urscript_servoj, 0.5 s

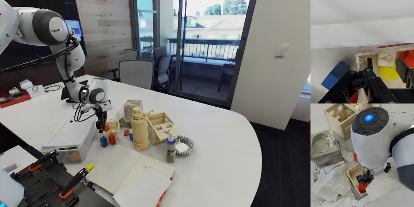R joints 12 52 5 -108 2 154 73, 541 181 59, -13 7 -99, 87 48 -8, 44. Camera 16 -546 658, 77 46 -45, 50 -86 -2
servoj([0.2019, 0.9061, 0.0865, -1.8865, 0.0340, 2.6827, 1.2789])
rq_move(127)

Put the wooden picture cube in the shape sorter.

servoj([0.2138, 0.9394, 0.0787, -1.8630, 0.0312, 2.7156, 1.2885])
